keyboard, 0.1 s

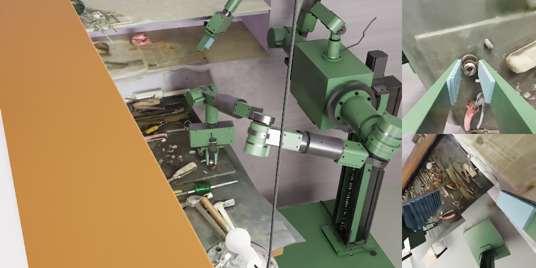R 13 940 1942, -55 83 -13, 31 35 88, 86. L 37 1189 1526, 0 100 0, -99 0 -15, 25. Camera 1220, 0 58 82, 100 0 0

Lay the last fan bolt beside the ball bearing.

R> x1 L> a1 r10 x1
